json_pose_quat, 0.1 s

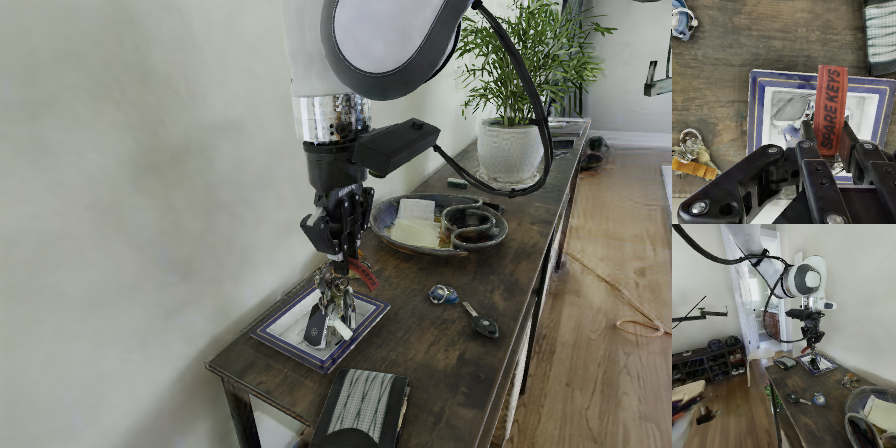R 636 85 128, -2 1 -100, 0 100 1, 21. Camera 380 452 396, 53 -73 -43, -83 -56 -8
{"arm": {"position": [0.636, 0.085, 0.128], "rotation": [0.012, 0.002, -1.000, -0.005], "gripper": 0.021}}

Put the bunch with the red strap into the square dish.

{"arm": {"position": [0.650, 0.092, 0.082], "rotation": [0.001, 0.004, -1.000, 0.001], "gripper": 0.000}}
